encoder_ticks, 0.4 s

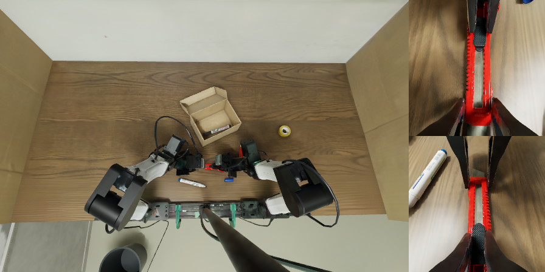R joints 19 94 18 14 -52 -57, 187 -47 24, 2 85 -53, 100 -2 0, 12. L joints -30 91 30 -8 35 56, 190 40 15, -3 -63 -77, -100 3 1, 23. Camera 38 33 903, 32 -4 -95, -1 -100 3
2263,3118,2258,2212,1451,1395,12,1710,3086,2388,1956,2449,2686,23

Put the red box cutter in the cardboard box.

2189,3119,2270,2103,1445,1286,0,1719,3090,2380,1951,2417,2687,0
